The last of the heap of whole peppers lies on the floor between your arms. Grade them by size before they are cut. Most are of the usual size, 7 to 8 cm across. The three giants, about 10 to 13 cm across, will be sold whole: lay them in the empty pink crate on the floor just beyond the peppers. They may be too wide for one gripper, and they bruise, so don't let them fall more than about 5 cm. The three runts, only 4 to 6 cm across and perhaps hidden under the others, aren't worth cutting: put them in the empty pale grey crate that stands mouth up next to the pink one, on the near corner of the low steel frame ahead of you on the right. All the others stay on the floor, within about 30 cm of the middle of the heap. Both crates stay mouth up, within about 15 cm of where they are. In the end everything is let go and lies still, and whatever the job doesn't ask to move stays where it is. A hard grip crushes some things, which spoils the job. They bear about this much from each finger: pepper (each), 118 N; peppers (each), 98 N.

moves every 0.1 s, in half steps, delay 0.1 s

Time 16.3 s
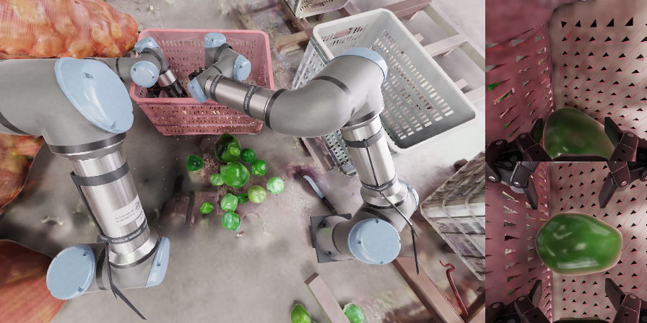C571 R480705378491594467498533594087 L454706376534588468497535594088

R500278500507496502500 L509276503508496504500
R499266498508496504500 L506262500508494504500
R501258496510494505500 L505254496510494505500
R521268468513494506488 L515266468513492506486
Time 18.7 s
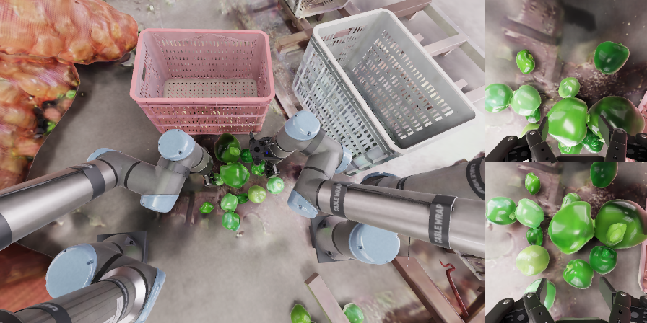C571 R531687308480598497479498598075 L485687301519598507474499597073

R503508497 L501506497
R501504497
hold
hold
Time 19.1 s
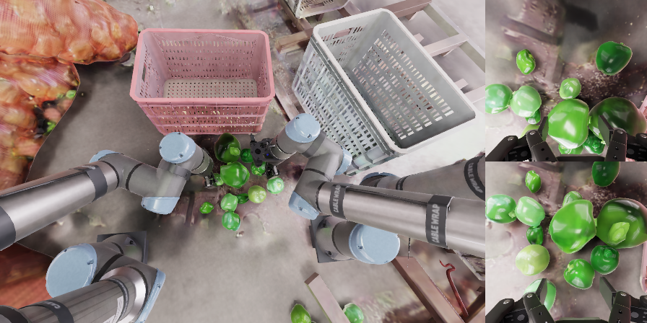C571 R532688308479598497479498598075 L485688301519598507474498596073

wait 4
R485534500497500499492 L504536501500498500507
R470570499497498499492 L509572501497494499507
R460604498496498499492 L516608503497494499507
R455628498 L520632504497494497507
R459632496 L523634505
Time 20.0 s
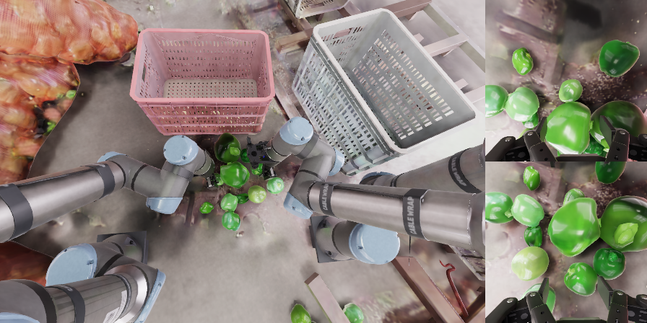C571 R529695307480598496478499598069 L486695301519598507472499596079

R465628495 L523630505
R473612494 L520614504
R477600495 L520602502
R477576495 L523578505
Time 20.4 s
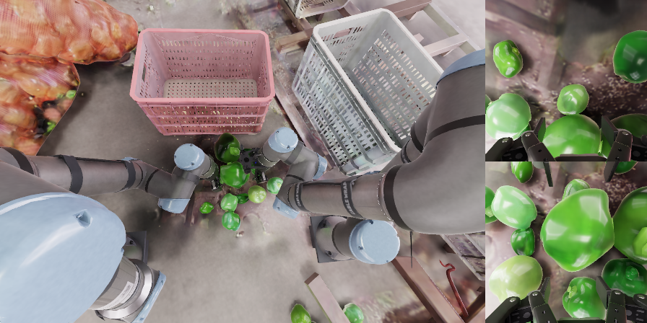C571 R525710307480598495477500597067 L488711302520598506471500596081

R475558495 L528558508
R473536494 L533536510
R471520495 L535518512
R476510497 L528508510
